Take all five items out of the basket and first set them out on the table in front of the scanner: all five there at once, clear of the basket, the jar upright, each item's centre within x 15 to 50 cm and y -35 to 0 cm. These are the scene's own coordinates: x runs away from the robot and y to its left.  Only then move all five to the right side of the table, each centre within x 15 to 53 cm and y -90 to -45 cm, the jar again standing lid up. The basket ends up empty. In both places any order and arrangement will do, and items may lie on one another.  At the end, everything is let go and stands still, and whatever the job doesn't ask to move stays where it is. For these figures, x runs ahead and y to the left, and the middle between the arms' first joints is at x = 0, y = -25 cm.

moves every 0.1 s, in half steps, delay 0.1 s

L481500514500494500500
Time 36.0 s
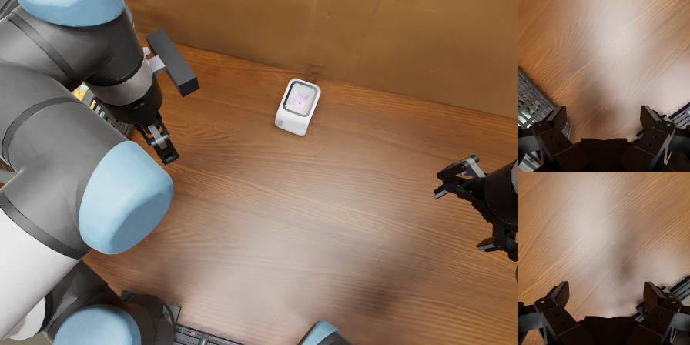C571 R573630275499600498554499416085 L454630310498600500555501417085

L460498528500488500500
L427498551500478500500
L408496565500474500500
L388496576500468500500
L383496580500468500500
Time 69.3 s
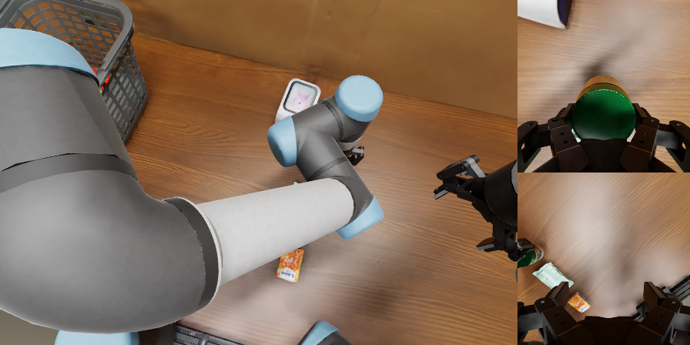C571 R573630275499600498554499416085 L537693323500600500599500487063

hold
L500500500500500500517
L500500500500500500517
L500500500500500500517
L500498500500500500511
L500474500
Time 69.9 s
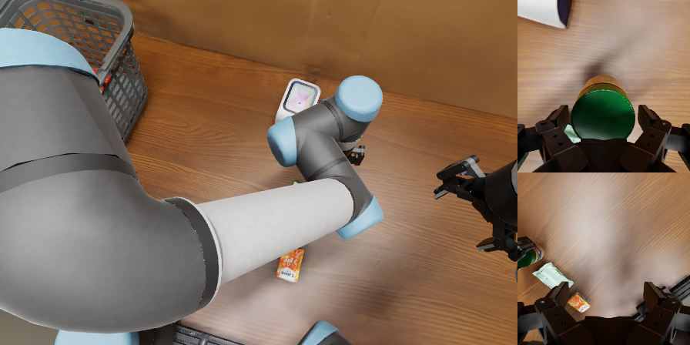C571 R573630275499600498554499416085 L537693323500600500599500487080

L500452500
L494410502
L490384503
L477360506
L469356509
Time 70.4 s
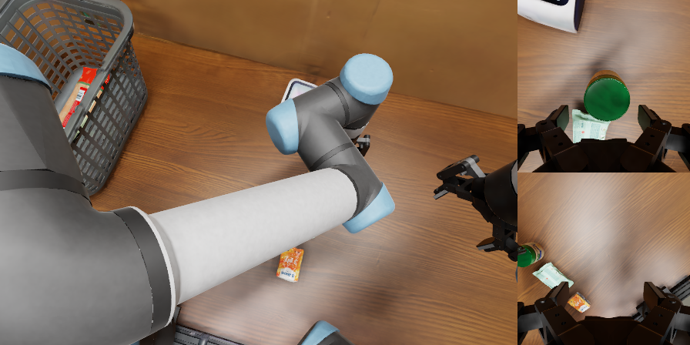C571 R573630275499600498554499416085 L534674324499600499599501486080

L452358513
L442362516
L422374519
L411382523500502500500
L393400525
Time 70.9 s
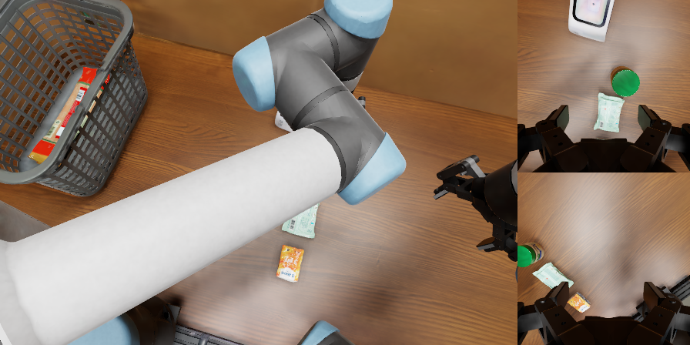C571 R573630275499600498554499416085 L519645327499600499599501486080

L383412528501504502500
L371434529501504502500
L365446531499506502500
L360462533
L360470533499504502500
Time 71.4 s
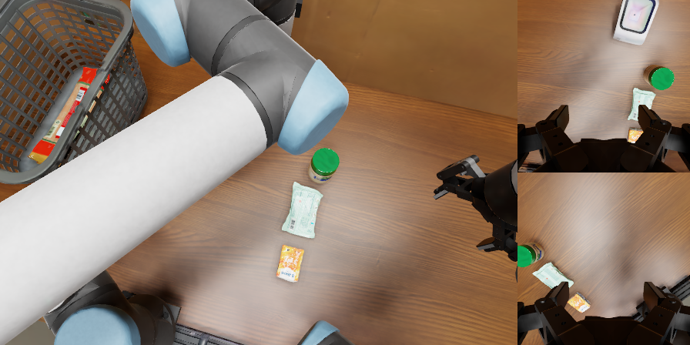C571 R573630275499600498554499416085 L490631334497600498598503482080

L358482533499504502500
L357490531499506502500
L355494532499506502500
L355496530499504502500
L355496530499504504500
